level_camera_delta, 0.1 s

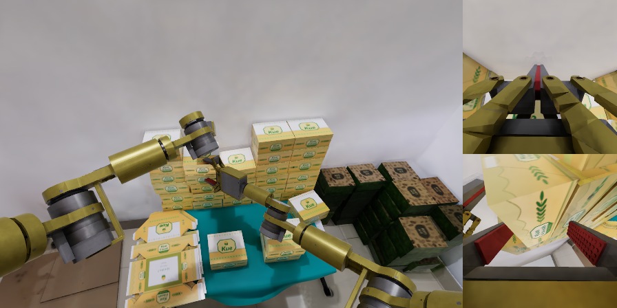R -104 659 585, -72 26 65, 2 94 -35, 82. L -104 576 698, -1 72 70, 99 -7 8, 0. Base. Camera 953, 0 70 71, 100 0 0

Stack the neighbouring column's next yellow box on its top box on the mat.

R500500497500500500501 L500500500500500500500 B500500500
